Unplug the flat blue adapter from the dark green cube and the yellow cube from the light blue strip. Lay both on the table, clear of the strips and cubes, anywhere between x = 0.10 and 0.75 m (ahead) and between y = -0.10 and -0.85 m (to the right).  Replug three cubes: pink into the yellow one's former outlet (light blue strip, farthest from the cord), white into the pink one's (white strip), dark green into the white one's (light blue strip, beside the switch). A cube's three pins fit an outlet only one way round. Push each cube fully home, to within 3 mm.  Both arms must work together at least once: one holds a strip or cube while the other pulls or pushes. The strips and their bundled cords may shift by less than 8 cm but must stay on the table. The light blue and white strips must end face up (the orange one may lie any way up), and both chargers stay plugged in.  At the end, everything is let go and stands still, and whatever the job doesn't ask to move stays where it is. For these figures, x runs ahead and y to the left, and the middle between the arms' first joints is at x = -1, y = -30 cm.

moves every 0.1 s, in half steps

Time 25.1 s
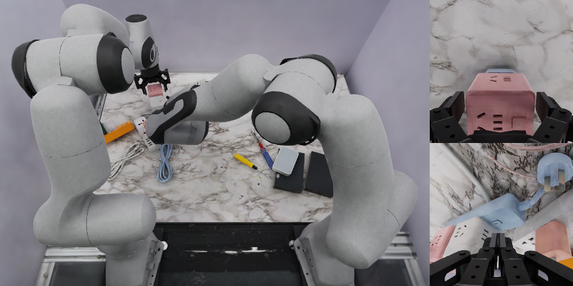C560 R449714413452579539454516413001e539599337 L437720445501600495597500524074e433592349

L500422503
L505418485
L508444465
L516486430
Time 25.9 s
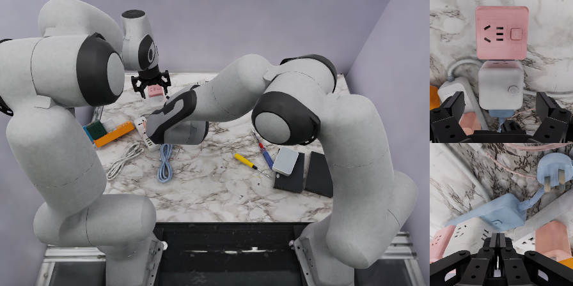C560 R449714413452579539454516413001e539599337 L441705427501600494597501524074e435579331

L503502492
hold
hold
hold
R493522507 L501532499
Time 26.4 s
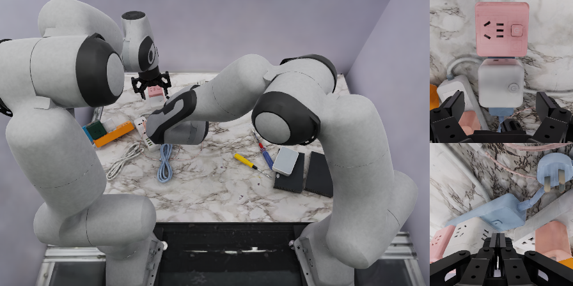C560 R449715413452579539454515413001e538600337 L441706426501600494597501524074e435579332

R485542514501502499499 L501564499
R487542512 L503578500
R491524505 L500562503
R499508499 L499522501500500500468
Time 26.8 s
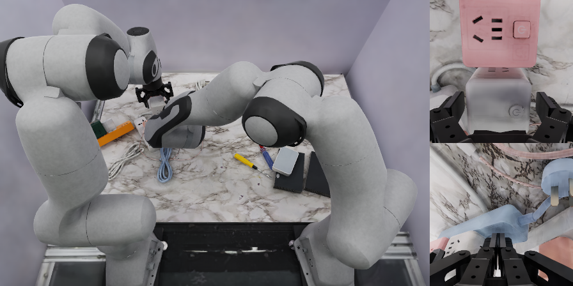C560 R447722414453579541453517413001e535606339 L442719426501600493597500524072e435583338

R501512499 L499504501499500501468
R503512500 L499498501499500501472
R501508499 L500500500500500500481
R501508499 L500502500500500500487
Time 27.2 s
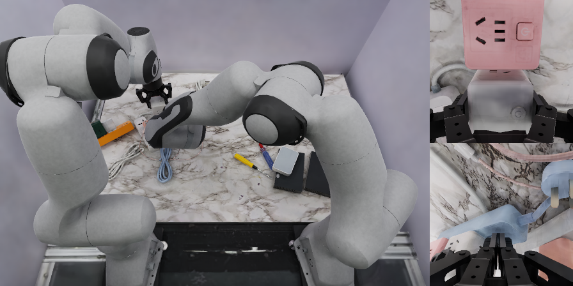C560 R447722415453578541453517413001e536606340 L442719426501600493597501524055e435583339

R501508499 L500502500500500500487
R501508499 L500502500500500500487
R501508499
R501508499
R501508499
R501508499
R501508499
R501508499
R501508499
R501508499
R501510499
R503510497
R503510497 L500498500
R503510497 L500494500
R503510497 L500490500
R503510497 L499486501
R503510497 L499480501
R503510497 L499472501
R503512497 L499472501
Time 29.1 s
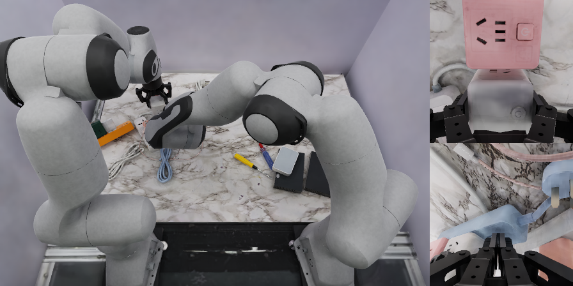C560 R447722415453578541453517413001e536606340 L442718427501600493597501524055e435583338

R503512497 L499476501
R503510497 L500488500
R503510497 L500496500
R503510497 L500494500
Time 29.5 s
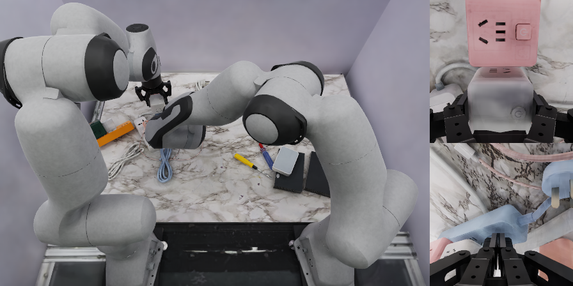C560 R447722415453578541453517413001e536606340 L442717427501600493597501524055e435582337

R503510497 L500494500
R503510497 L501494499
R503510497 L501496499
R503510497
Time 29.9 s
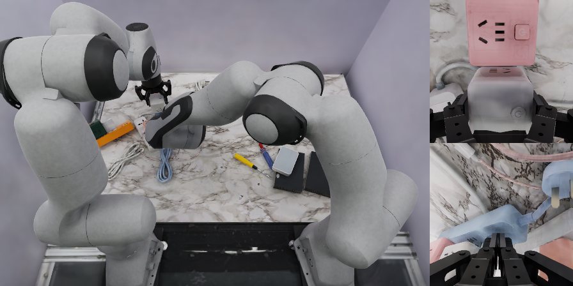C560 R447722415453578541453517413001e536606340 L442716427501600493597501524055e435582336

R503510497
R503510497
R503510497
R503510497
R517486489 L500462500
R532462481 L499424499
R545442458496498498499 L494414497500512500490
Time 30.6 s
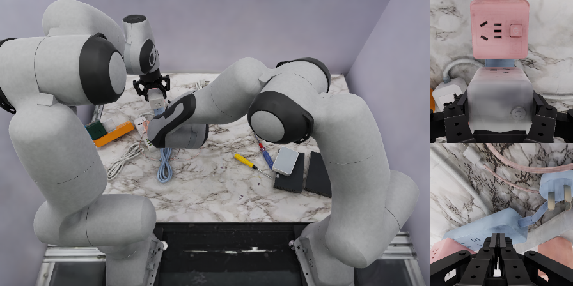C560 R450718412453579540453516413001e539601338 L442706427501600493598500522055e435579332

R546432443496496498499 L490440493500524500490
R528434413496492496499 L482480492499546499490
R513434397497490494499 L473486489499564499490
R499432388496490496499 L471480486501568499490
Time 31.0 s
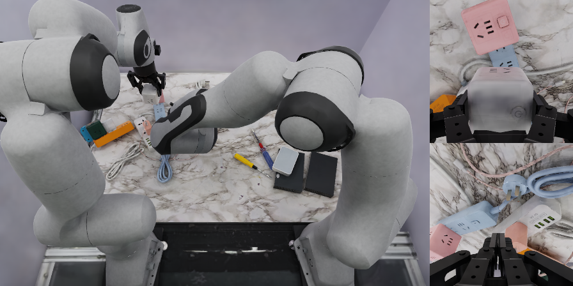C560 R454704394453581535459516410001e546587326 L438699425500600493599499484055e434576327

R505434397496490496499 L471478483501568499490
R512454431496492496499 L474482484501568499490
R507466452496496496499 L472484488500568500490
R503486480 L473486489500568500490
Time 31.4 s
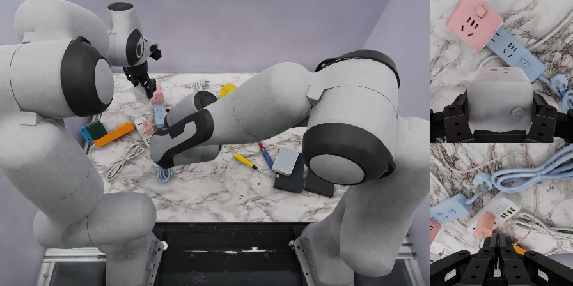C560 R455695380453583531465515407001e550578311 L432695422497600494577499436055e433574322

R502496493 L476488486499568499490
R504500502 L479496489500568497490
R503498503 L480500491501568499490
R500498497 L486506494501568499490
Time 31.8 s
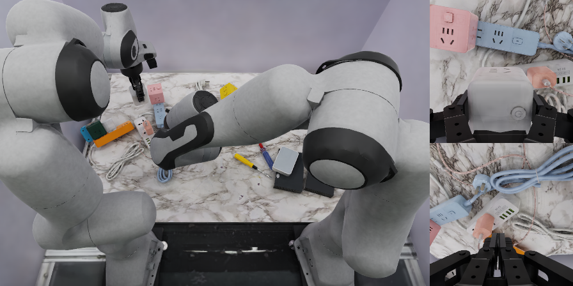C560 R455695380454583531465515408001e550578309 L429694420496600496535497406055e433573319

L487508495501568499490
L486506497501568499490
L485506495501568499490
L488506493501568499490
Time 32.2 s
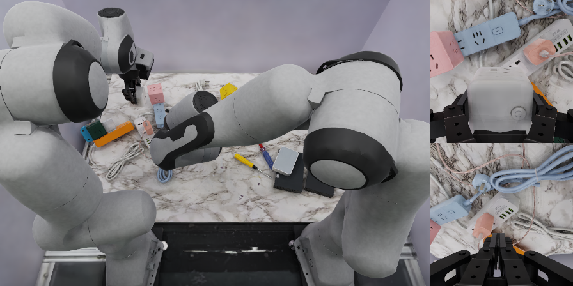C560 R455695380454583531465514408001e550578309 L426696418496600498482498402055e432572318

L487508495501568499490
L486508494500570497490
L487508495500568497490
L487506495500564497490
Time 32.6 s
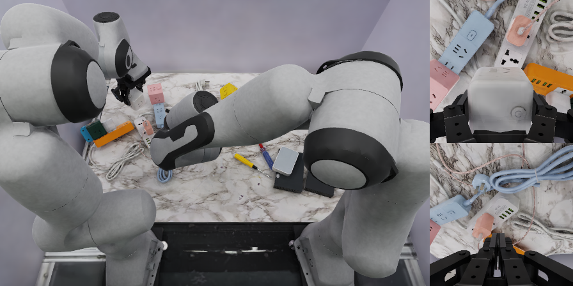C560 R455695380454583531465514408001e550578309 L424698417497600500435498424055e432572317

L489506497501562499490
L492504497501548499490
L493502498501532499490
L499500499501516499490
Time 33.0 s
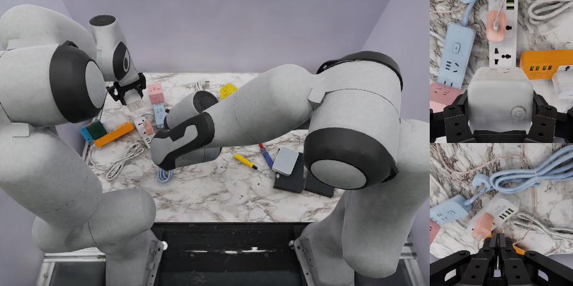C560 R455695380454583531465514408001e550578309 L422698417498600501415499448055e431572316

hold
hold
hold
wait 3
L509520480499498501490
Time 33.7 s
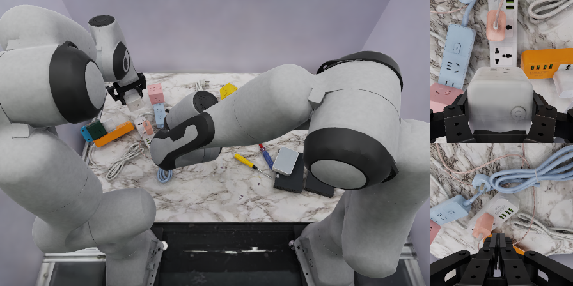C560 R455695380454583531465514408001e550578309 L422699416498600501415499448055e431572316

L520538465497496500490
L519536468
L509530489
L500530500
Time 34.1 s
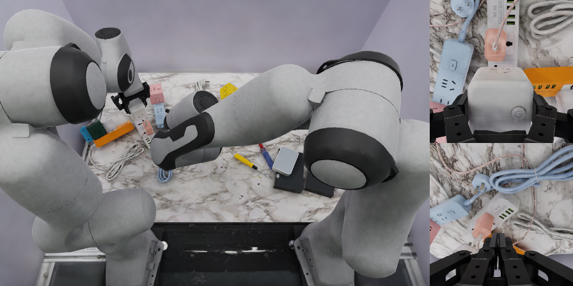C560 R455695380454583531465514408001e550578309 L425706411499600500415499447055e432572317

L501538499
L501534499
L500514500
L499512501
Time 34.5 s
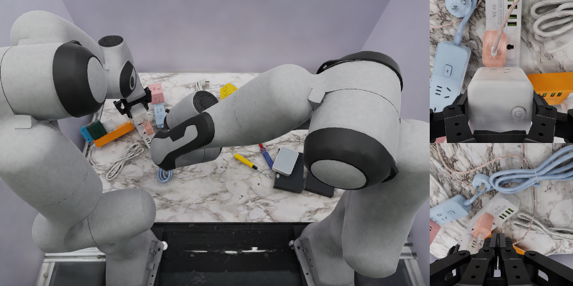C560 R455695380454583531465514408001e550578309 L426711411499600501415499447055e431574320

L500514503
L501520501
L501516501
L499514501
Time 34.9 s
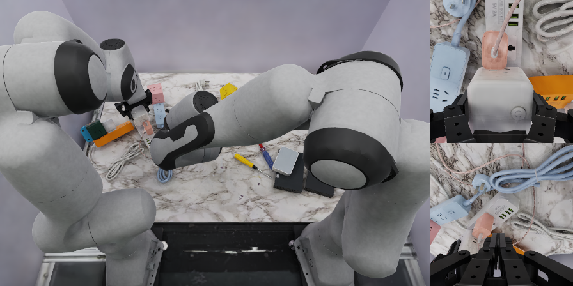C560 R455695380454583531465514408001e550578309 L426714411499600500415499447055e430574322

L499514501
L499514501
L501508501
hold
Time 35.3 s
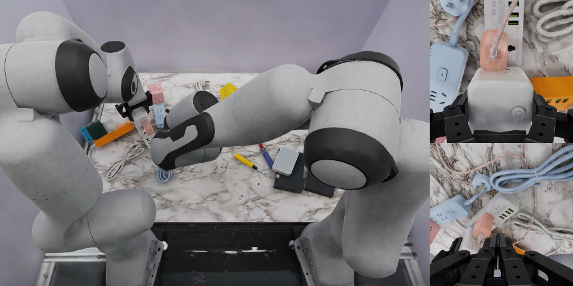C560 R455695380454583531465514408001e550578309 L426716411499600501415499447055e430575324

hold
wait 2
L499508501
L499514501
L500518503
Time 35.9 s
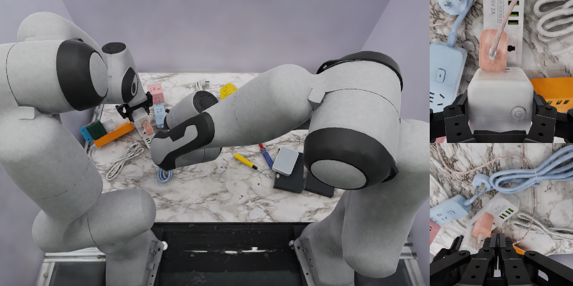C560 R455695380454583531465514408001e550578309 L426717411498600500415499447055e430576325

L501516501
L501514501
L500516500
L500514500
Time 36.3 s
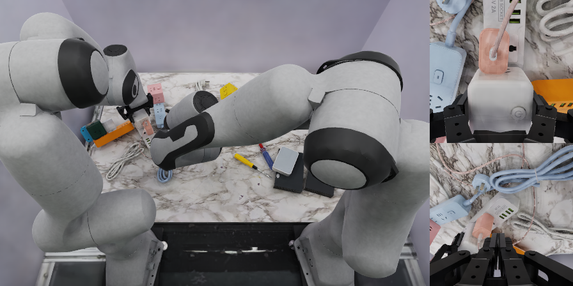C560 R455695380454583531465514408001e550578309 L426719411498600501415499447055e430576326

L500510500
hold
hold
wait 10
L500502500499500501519
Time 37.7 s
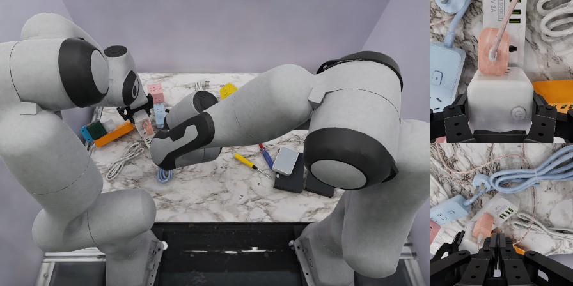C560 R455695380454583531465514408001e550578309 L426720411498600500415499447055e429577327

L500500500499500501519
L500498500500500500519
L499492501500500500511
L500452500
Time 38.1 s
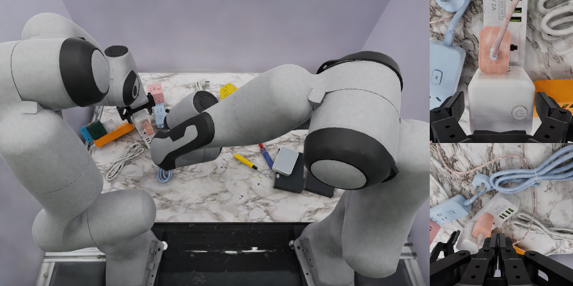C560 R455695380454583531465514408001e550578309 L425719411498600500415498447074e430576326

L502412496
L493408493500486503500
L483440488501472507500
R461504511511496503499 L465480486502450514500
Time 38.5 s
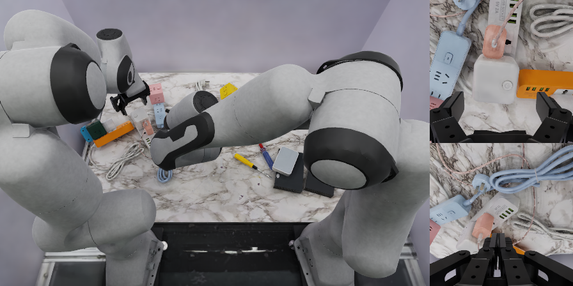C560 R454695380453583531465515408001e548579310 L423705410494600500426496433074e432572316

R423508523520494506499 L455484484504434519500
R387518532527492508499 L450474484504430521500
R383522536528490507499 L453474481504428521500
R383516539528492509499 L452476484502428523500
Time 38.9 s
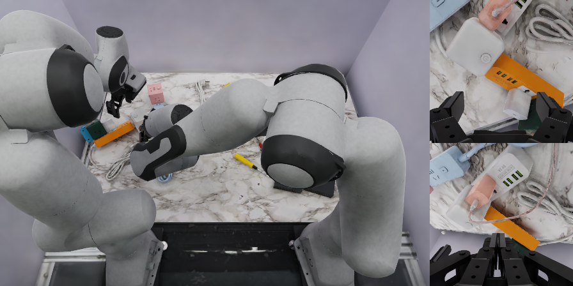C560 R433698386446573542470530410001e534591314 L412701407481598496472491404074e431571314

R387520540525492509499 L451476486502430523500
R390530546524492508499 L445476485504430521500
R389534549521494505499 L441480484504428521500
R397534548518494505499 L436484481502430520500
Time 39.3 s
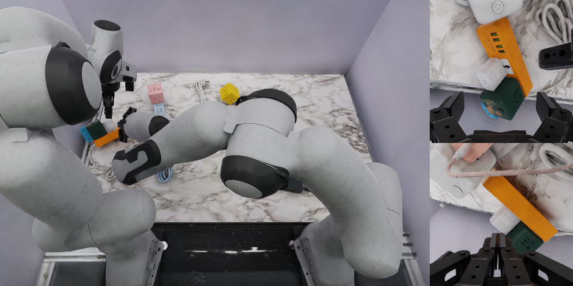C560 R411704394440563550473543414001e520610317 L401697404471595485527494404074e430572314

R401534541515494505499 L434484482502434520500
R435536536510498505499 L447486487502450514500
R458534531 L462490489501466510500
R483516511 L486494494500482506500
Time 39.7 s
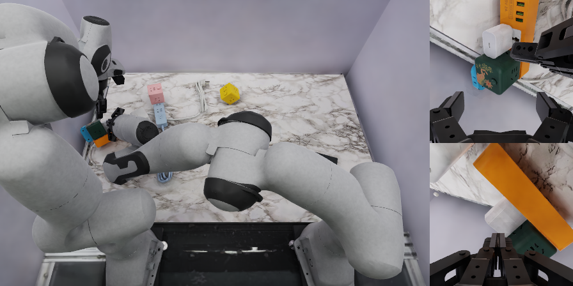C560 R399711401438559552474547416001e512627317 L391696401468592477558499418074e428572317

R491500503 L497494497
R499494499 L503496500
L501496499
L500496497
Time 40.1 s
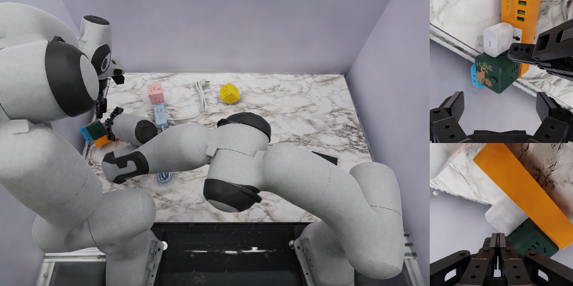C560 R398711401438559552474547416001e512628317 L390696401468592476559499419074e428573317

L500496497
L500496500
hold
hold
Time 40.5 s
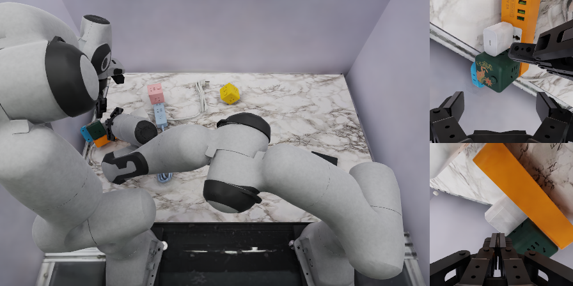C560 R398711401438559552474547416001e512628317 L390695401468592476559499419074e428573317

hold
hold
R502518496
R506534492
R506538489
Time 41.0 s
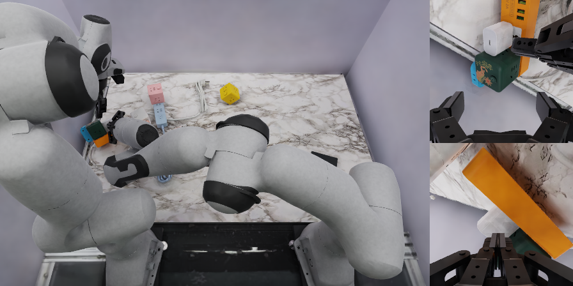C560 R399716400439559553474548416001e511630317 L391695401468592476559499419074e428573317

R506528492
R507514488
R510510485
R515514481
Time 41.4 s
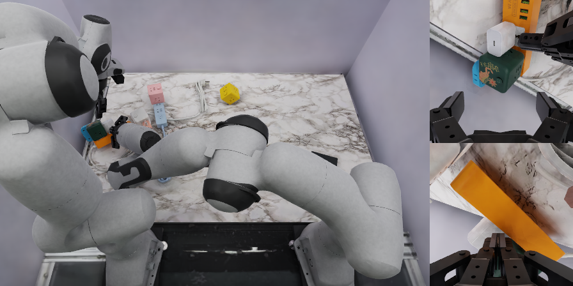C560 R401719397438558553473548416001e511631318 L390695401468592476559499419074e428573317

R513518479
R513520482 L503514483
R512520483 L505528470
R506512492 L505524476
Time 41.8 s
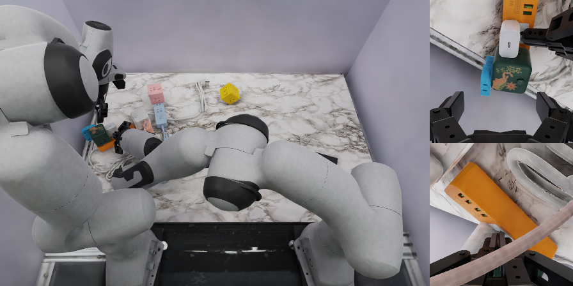C560 R403722394439559553474548416001e512630318 L391699397468592475559499419074e429572316

R503508494 L505518485
R503508494 L503514486
R504512493 L505520479
R503510494 L503514486
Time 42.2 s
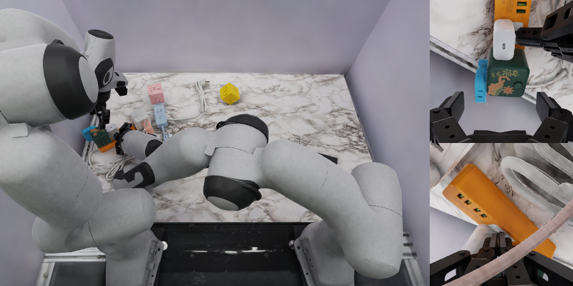C560 R404723393438558553473548417001e512630319 L392702394468592476559499419074e429572316

R502510496 L500508492501502501500
R502510496 L500508492
R502510496e497500491 L503512489
R502510496e496500490 L502510490
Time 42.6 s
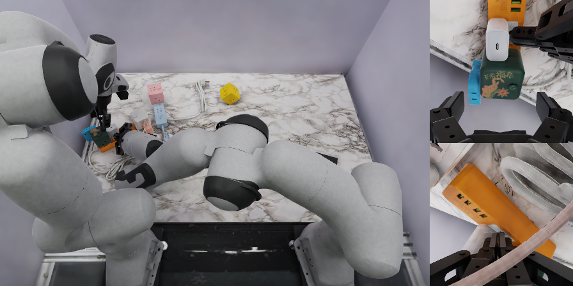C560 R404723393438558553473548417001e512630318 L393704392467591476558499418074e429572315

R502510496 L500508492
R502510496 L500508492
R502510496 L502506496
R502510496
